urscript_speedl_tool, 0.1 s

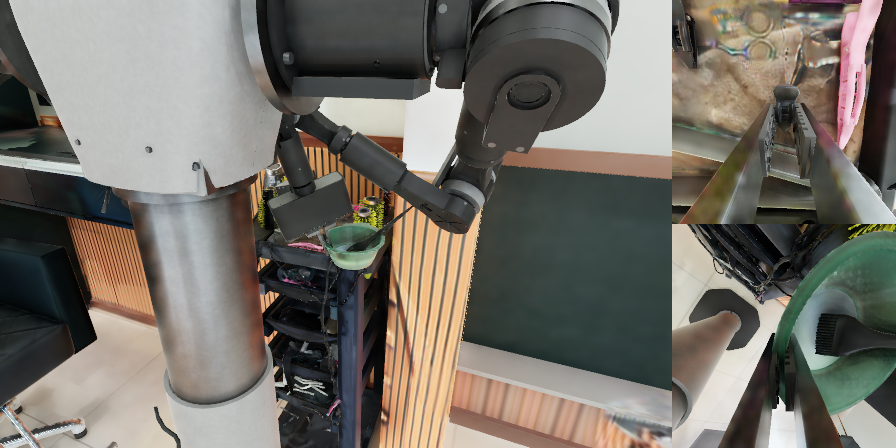R -20 357 702, 27 95 18, 90 -32 29, 4. L -74 424 950, 23 97 -9, -40 1 -92, 15. Camera 462, 0 40 92, 100 1 0

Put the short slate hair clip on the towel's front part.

speedl(in_tool([0.000, 0.000, 0.000, 0.00, 0.00, 0.00]), a=5) # right
rq_move(255) # right
speedl(in_tool([-0.019, 0.056, -0.009, 0.00, 0.00, 0.00]), a=5) # left
rq_move(255) # left
